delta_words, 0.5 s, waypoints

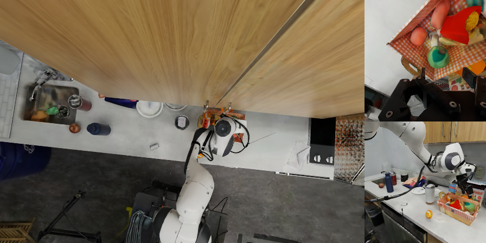R 277 1199 96, 33 93 13, -63 12 77, 73. Camera 1357, -1 100 9, 100 1 0

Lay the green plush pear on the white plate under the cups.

R right 34 down 93 away 17 tipaway 0 close 1
